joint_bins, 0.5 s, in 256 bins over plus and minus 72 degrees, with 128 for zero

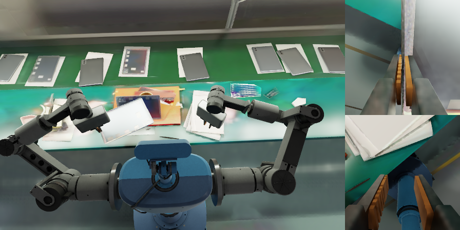R joints 19 64 -98 -72 -96 -67, 326 -219 186, 0 0 -100, -65 -76 0, 24. L joints -36 42 -108 -122 107 -90, 293 319 245, 0 0 -100, 41 -91 0, 3. Camera -167 -20 1159, 50 -2 -87, -4 -100 -1

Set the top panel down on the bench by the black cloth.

109 125 127 110 133 177 91 134 113 137 141 137 100 0
